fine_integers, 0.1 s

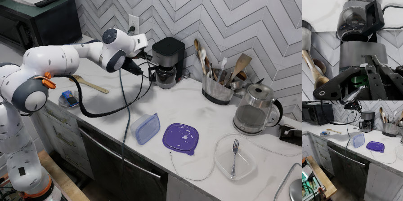R 732 43 271, 70 7 -71, -11 99 -1, 0. Camera -45 -733 1055, 51 50 -70, 70 -72 0
73233,4317,27129,-1342,23565,390,0

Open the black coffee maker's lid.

73642,6550,28127,-916,23154,415,48
